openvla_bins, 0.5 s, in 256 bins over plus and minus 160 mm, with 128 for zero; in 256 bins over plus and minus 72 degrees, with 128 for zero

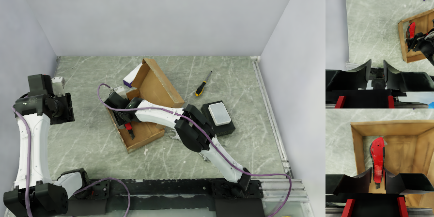R -177 44 1048, -30 -4 95, 88 -40 26, 34. L -361 38 841, -10 3 99, 98 -17 11, 40. Camera 958, 1 -52 -85

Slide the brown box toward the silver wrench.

128 131 133 128 128 128 0 128 128 128 128 128 128 115
